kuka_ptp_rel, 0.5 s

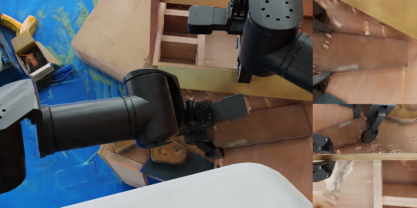R joints -61 -30 78 -84 21 59 88, 463 -196 122, -15 -6 -99, 98 -12 -14, 12. L joints -57 10 -96 -78 50 43 -6, 354 -155 8, 7 -50 -86, -99 -14 0, 81. Camera 144 6 922, 30 0 -95, -1 -100 0

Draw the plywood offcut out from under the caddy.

R: GRIP(0.0)
L: PTP_REL {A1 -2.36, A2 -3.37, A3 -3.60, A4 5.24, A5 -8.63, A6 -5.16, A7 -13.29}
L: GRIP(40.4)
